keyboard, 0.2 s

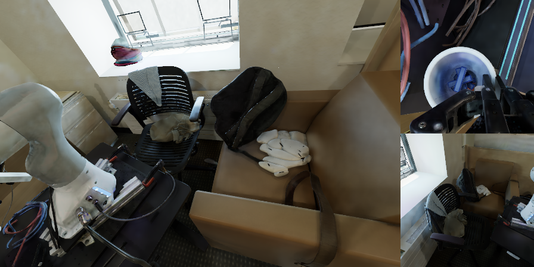R -818 420 131, -9 50 -86, 3 -86 -51, 8. Camera 533, -14 71 69, 98 19 0

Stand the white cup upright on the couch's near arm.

> a13 r32 w25 x8
